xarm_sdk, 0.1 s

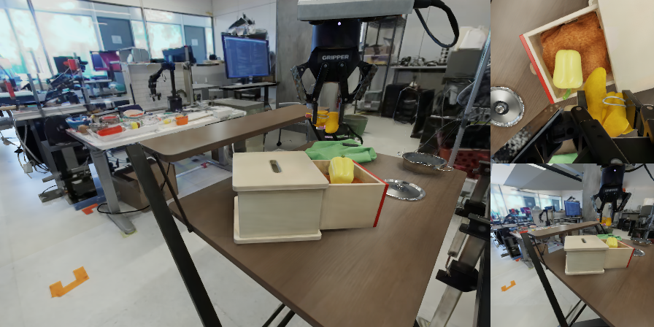R 584 153 187, 0 2 -100, 84 55 1, 41. Camera 365 560 283, 68 -62 -39, -68 -73 -3
arm.set_servo_cartesian([583.5, 152.6, 186.7, 179.7, -1.0, 123.3])
arm.set_gripper_position(391)

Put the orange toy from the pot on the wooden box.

arm.set_servo_cartesian([598.4, 191.9, 183.7, 180.4, 0.2, 125.7])
arm.set_gripper_position(3)
